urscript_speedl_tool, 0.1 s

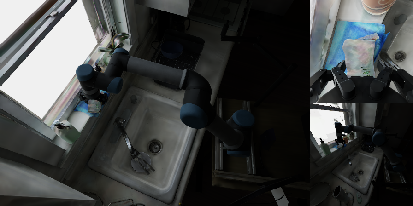R -346 964 497, -13 99 0, 99 13 0, 76. Camera 1249, -2 89 45, 100 2 0

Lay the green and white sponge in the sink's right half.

speedl(in_tool([0.000, 0.000, 0.000, 0.01, 0.00, 0.04]), a=5)
rq_move(147)
